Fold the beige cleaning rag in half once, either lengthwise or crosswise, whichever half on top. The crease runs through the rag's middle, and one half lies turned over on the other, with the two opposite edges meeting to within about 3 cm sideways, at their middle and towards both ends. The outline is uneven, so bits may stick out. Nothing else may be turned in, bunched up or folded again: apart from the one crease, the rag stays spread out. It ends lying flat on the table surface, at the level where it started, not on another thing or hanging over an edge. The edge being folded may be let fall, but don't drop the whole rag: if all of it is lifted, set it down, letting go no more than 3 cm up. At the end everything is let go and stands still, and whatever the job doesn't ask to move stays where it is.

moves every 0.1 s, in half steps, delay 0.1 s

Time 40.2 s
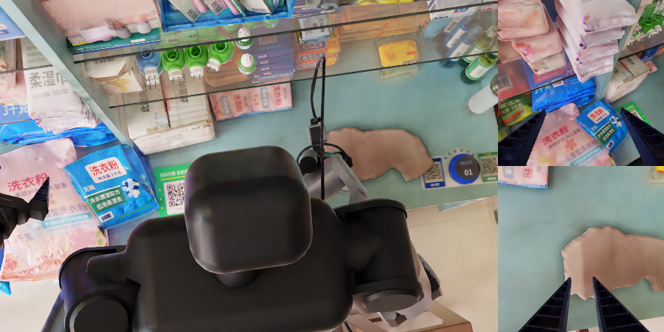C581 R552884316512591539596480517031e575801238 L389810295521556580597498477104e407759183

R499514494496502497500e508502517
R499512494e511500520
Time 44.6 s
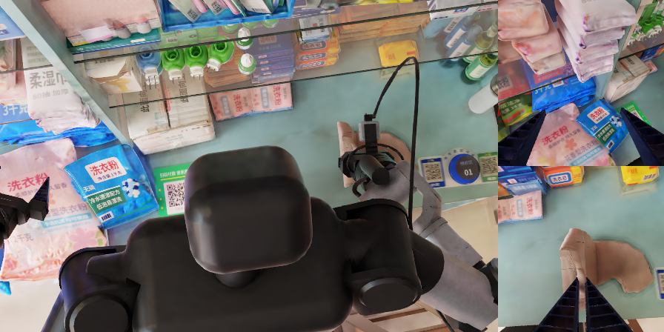C581 R571866318490586549599508508009e608774235 L389810295521556580597498477104e407759183

R569498514501504508492
R571502514501504508492
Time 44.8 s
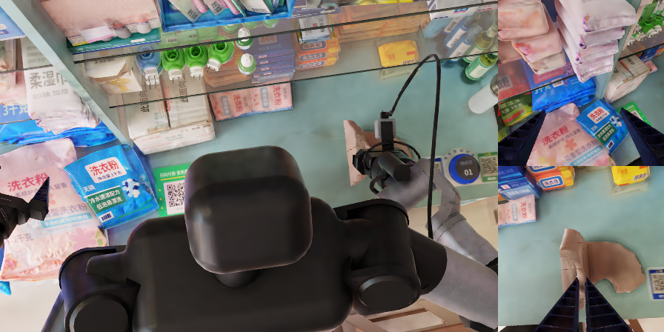C581 R578865319487586549599512506009e612768237 L389810295521556580597498477104e407759183

R569504512499504506492
R565514511499504508492
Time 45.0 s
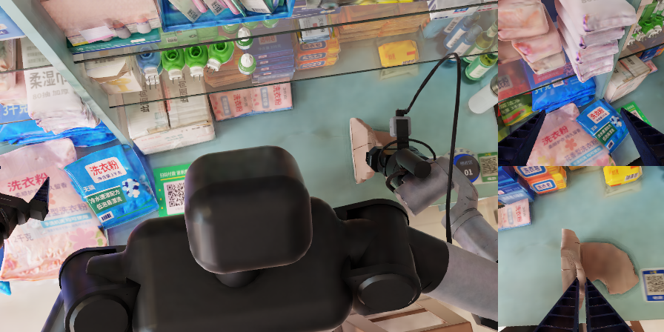C581 R585866320485586549599515504009e616763240 L389810295521556580597498477104e407759183

R565522511501504510492
R563524511501502508492
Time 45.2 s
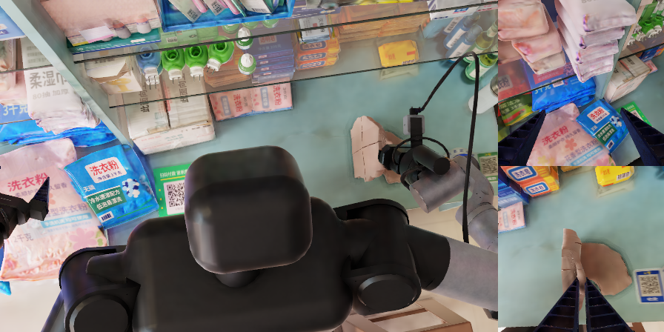C581 R589868321483585549598518503009e618759244 L389810295521556580597498477104e407759183

R559530511501502506492
R531536507499502508492
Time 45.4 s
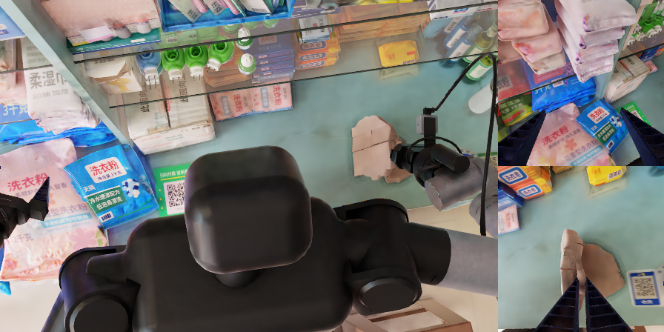C581 R595870322480584550598522502009e620755251 L389810295521556580597498477104e407759183

R534526505
R527508506
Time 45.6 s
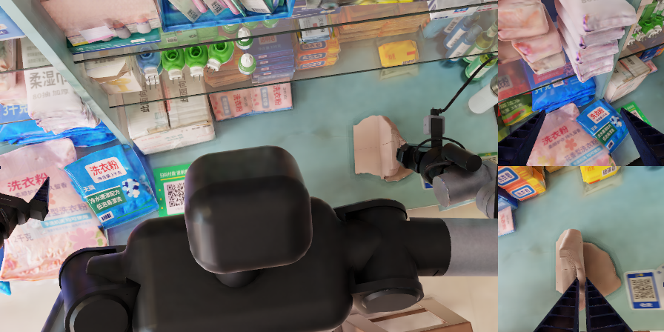C581 R599874323478584550597525500009e620751263 L389810295521556580597498477104e407759183

R538514505500498500492
R536532505501500504492e486524538
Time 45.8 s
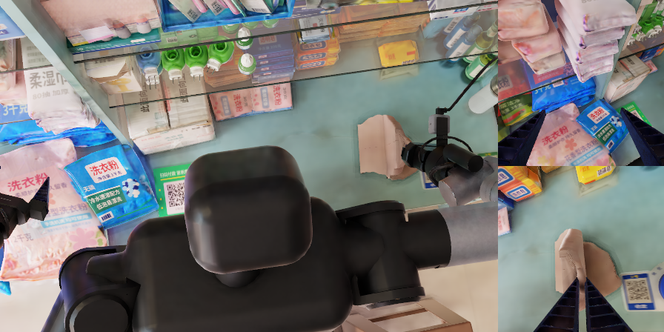C581 R603875323478584550597526500009e619751269 L389810295521556580597498477104e407759183

R532540505
R526536504500498502492
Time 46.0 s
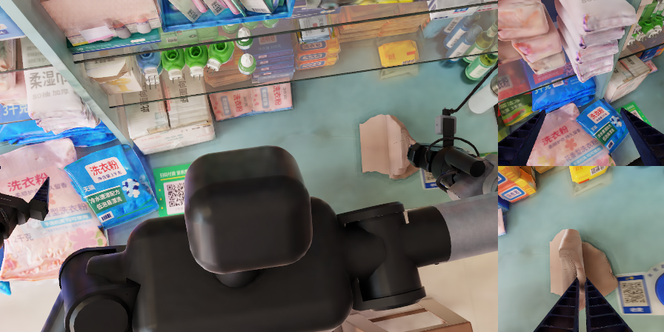C581 R607880323477584550596527500009e618754272 L389810295521556580597498477104e407759183

R521526507
R517520507500500502492
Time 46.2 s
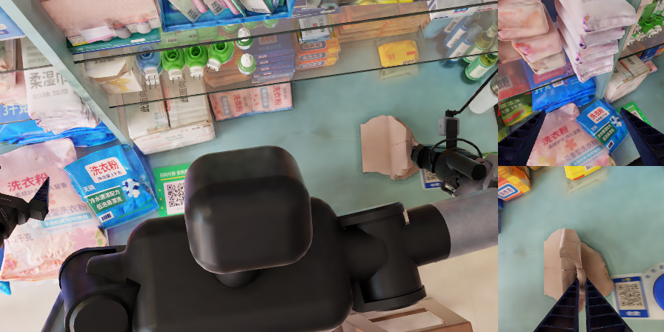C581 R609883324476583550596528500009e616757274 L389810295521556580597498477104e407759183

R510518503
R506516503
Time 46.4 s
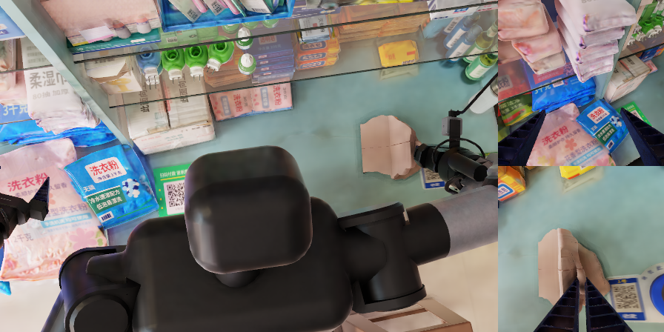C581 R610884324476583550596528499009e616759275 L389810295521556580597498477104e407759183

R504514503
R502512502
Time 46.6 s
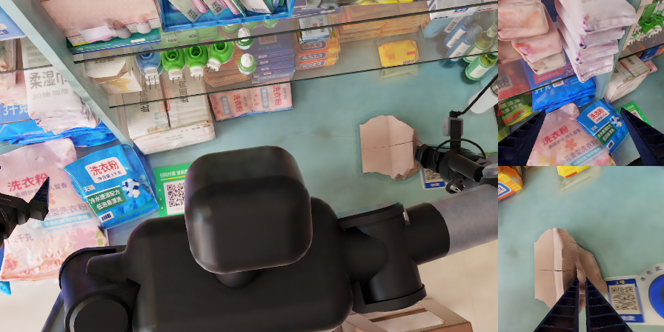C581 R611886324476583550596528499009e615761276 L389810295521556580597498477104e407759183

R502512502
R502512502
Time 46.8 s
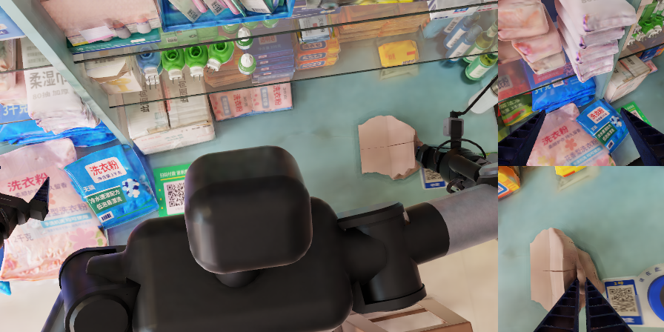C581 R612887324476583550596528499009e614763276 L389810295521556580597498477104e407759183

R500510502502500502492
R498504500
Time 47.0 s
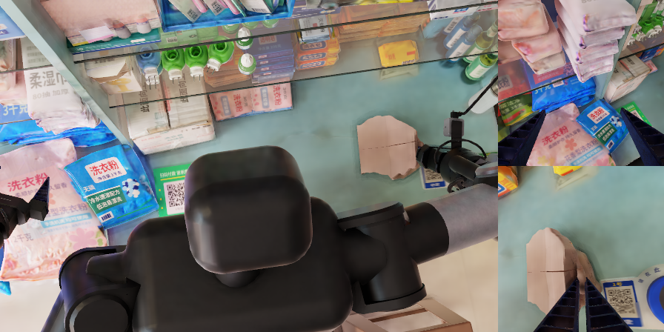C581 R612888325476583550596529499009e613764276 L389810295521556580597498477104e407759183

hold
hold
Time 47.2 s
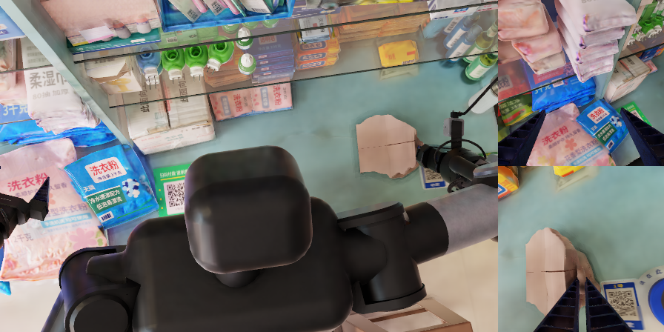C581 R612888325475583551596529499009e613765276 L389810295521556580597498477104e407759183

hold
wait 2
R498500500500498500516
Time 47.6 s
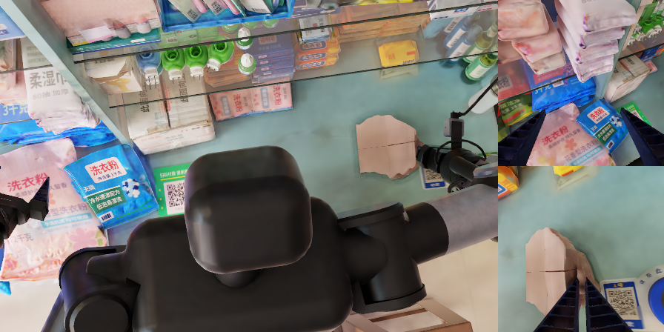C581 R612889325475583551596529499009e613765276 L389810295521556580597498477104e407759183

R498500500500498500516
R498500500500500500512
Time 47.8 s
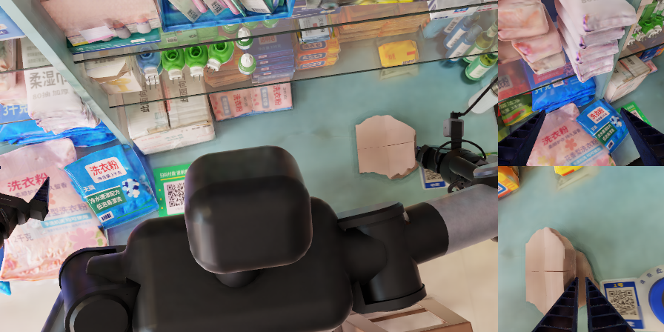C581 R612889324475583550596529499022e613765276 L389810295521556580597498477104e407759183

hold
hold
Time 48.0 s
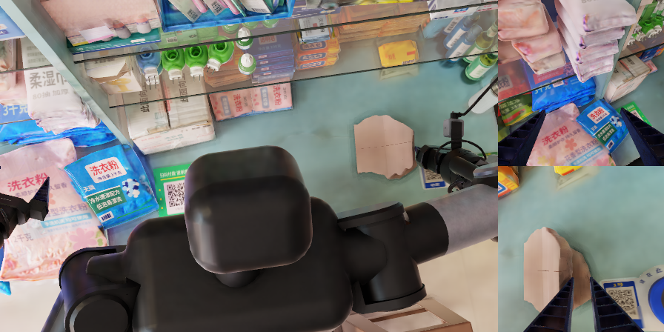C581 R612889324475583550596529499023e613765276 L389810295521556580597498477104e407759183

hold
hold
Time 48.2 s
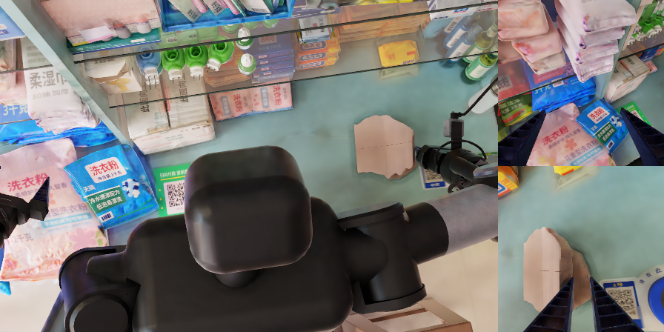C581 R612889324475583550596529499023e613765276 L389810295521556580597498477104e407759183

R503482490500500500515
R509464481500500500515
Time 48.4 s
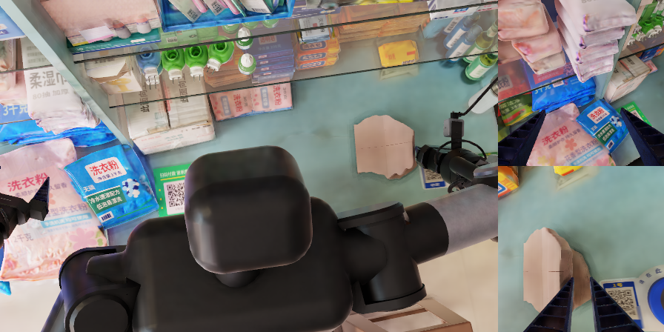C581 R612888324475583550596529500027e613764276 L389810295521556580597498477104e407759183

R508442473501496496536
R498428469501494490529
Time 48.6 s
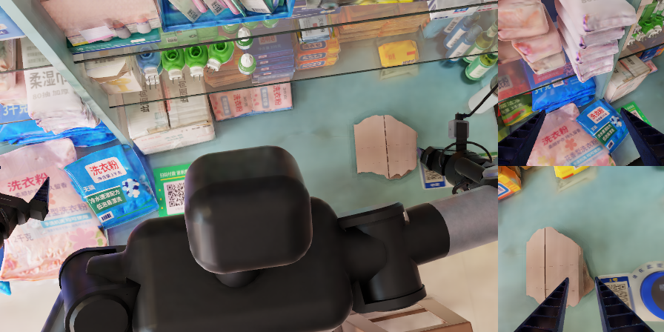C581 R615881321476583551596526501050e617756273 L389810295521556580597498477104e407759183

R480428471502492486540
R471460480501494492528
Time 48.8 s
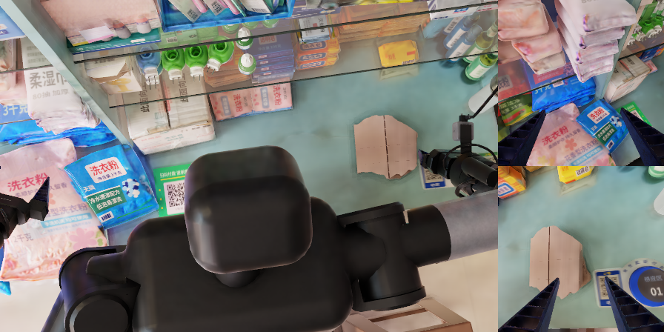C581 R615873319481584551598519505076e619749270 L389810295521556580597498477104e407759183

R470470486501496494516
R478470485501494492500
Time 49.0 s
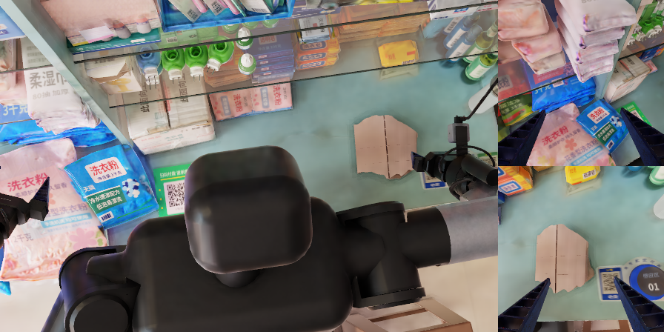C581 R613871318482584551598518506090e621745268 L389810295521556580597498477104e407759183

R472468486501494494512
R470470486501496492512
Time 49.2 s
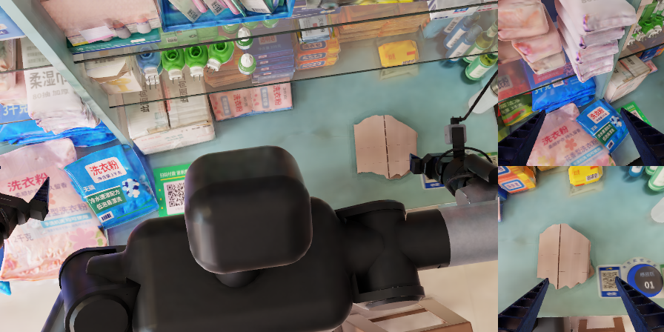C581 R611868316483584551599514508094e621741266 L389810295521556580597498477104e407759183

R477480493500498498507
R486494496
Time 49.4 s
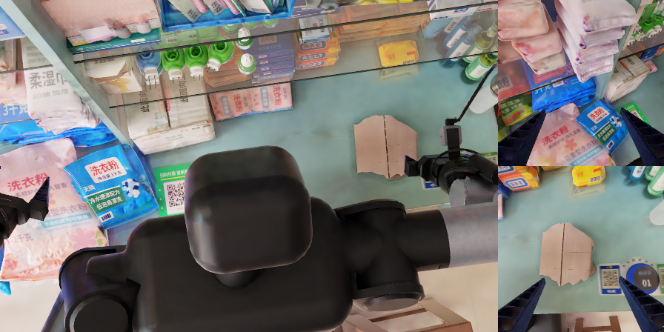C581 R608865315485585551599512510103e621738266 L389810295521556580597498477104e407759183

hold
hold
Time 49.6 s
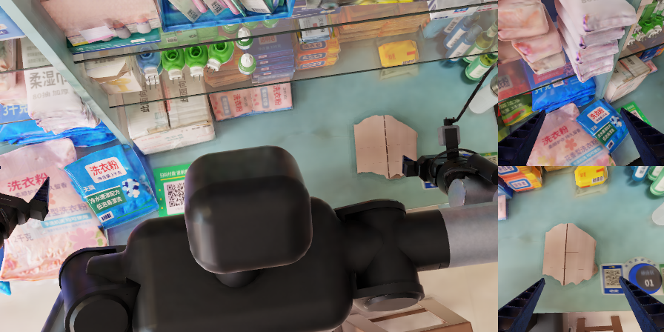C581 R608865315485584551599512510103e621738266 L389810295521556580597498477104e407759183

hold
hold
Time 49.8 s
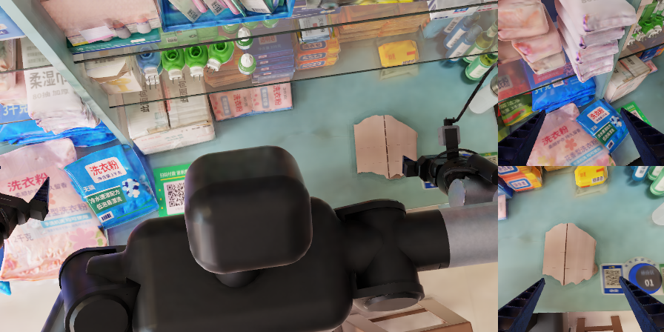C581 R608865315485584551599512510103e621738266 L389810295521556580597498477104e407759183

hold
hold
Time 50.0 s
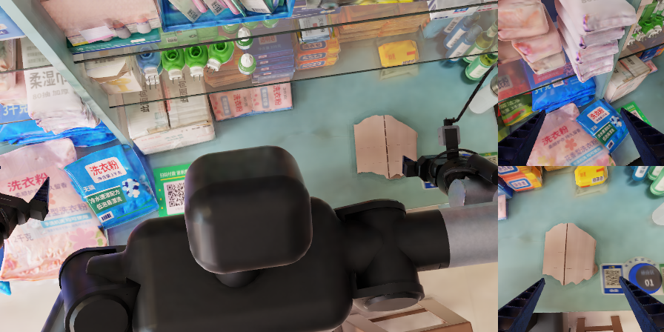C581 R608865315484584551599512510103e621738266 L389810295521556580597498477104e407759183

hold
hold
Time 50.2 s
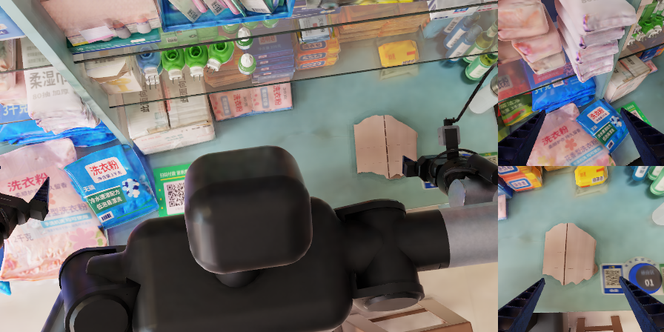C581 R608865315484585551599512510103e621738266 L389810295521556580597498477104e407759183

hold
hold
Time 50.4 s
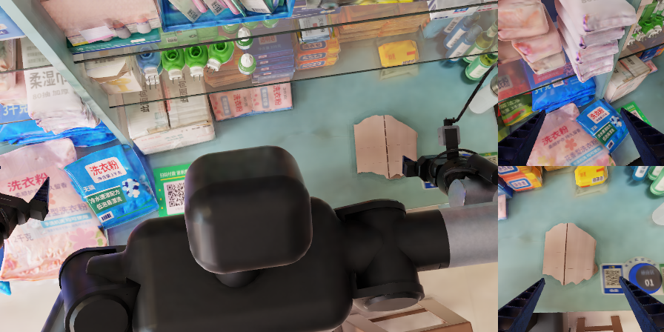C581 R608865315484585551599512510103e621738266 L389810295521556580597498477104e407759183

hold
hold
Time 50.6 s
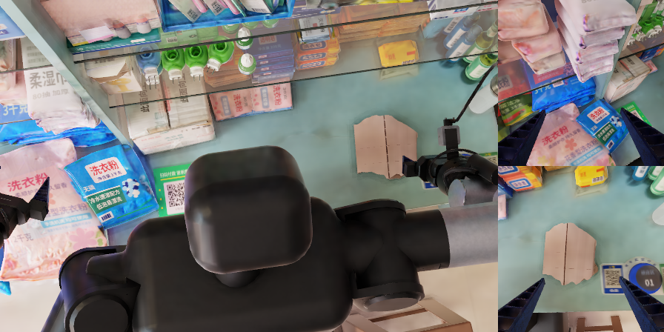C581 R608865315484585551599512510103e621738266 L389810295521556580597498477104e407759183

hold
hold
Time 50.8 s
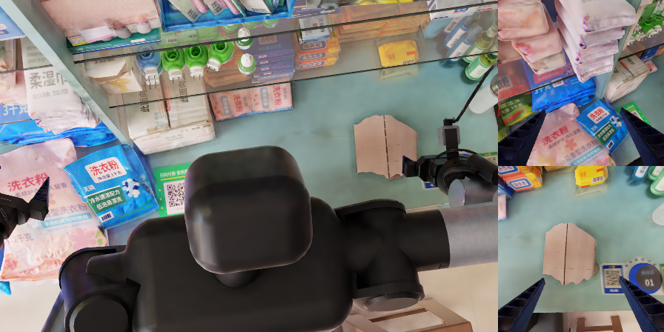C581 R608865315484585551599512510103e621738266 L389810295521556580597498477104e407759183

done
